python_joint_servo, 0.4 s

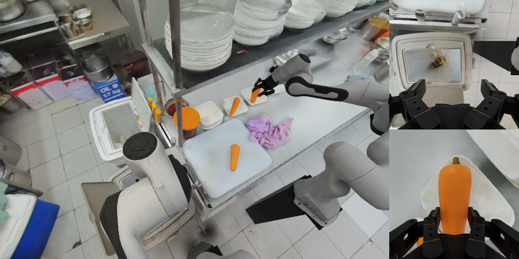R joints 89 -80 -104 -112 -72 130 22, 616 -481 75, 33 31 -89, -73 -52 -45, 42. L joints 1 -40 0 -153 0 113 45, 332 309 296, -1 0 -100, -100 -2 1, 85. Camera 149 305 946, 43 -28 -86, -52 -85 2
right.servo_j([1.558, -1.391, -1.811, -1.957, -1.250, 2.275, 0.376])
right.gripper.move(0.042)
left.servo_j([0.016, -0.691, 0.000, -2.676, -0.003, 1.974, 0.777])
left.gripper.move(0.085)

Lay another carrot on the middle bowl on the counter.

right.servo_j([1.526, -1.381, -1.783, -1.979, -1.223, 2.259, 0.367])
right.gripper.move(0.057)
